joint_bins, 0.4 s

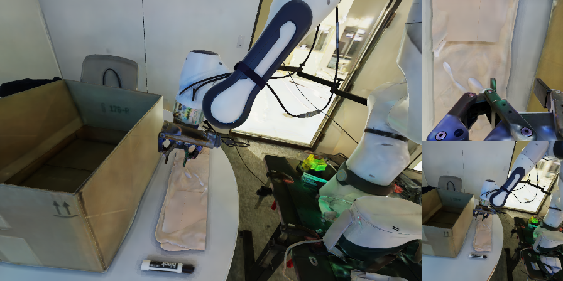R joints -3 22 3 -131 2 162 76, 576 9 102, 17 3 -99, 96 22 17, 55. Camera 454 445 483, 3 -85 -53, -98 -13 14

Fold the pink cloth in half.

129 88 126 110 133 106 123 255
